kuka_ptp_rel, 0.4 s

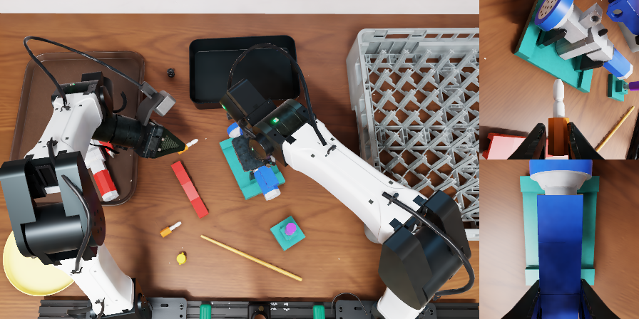R joints 42 108 89 -57 4 16, 319 9 134, 23 10 -97, 42 -91 0, 23. L joints 9 112 77 -66 51 48, 337 174 118, 1 -78 -62, -56 -52 65, 13. Camera 29 38 898, 34 1 -94, 1 -100 0

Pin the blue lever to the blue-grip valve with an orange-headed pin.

R: GRIP(12.5)
L: PTP_REL {A1 -5.90, A2 4.60, A3 1.69, A4 -0.28, A5 2.97, A6 2.48}
L: GRIP(0.0)
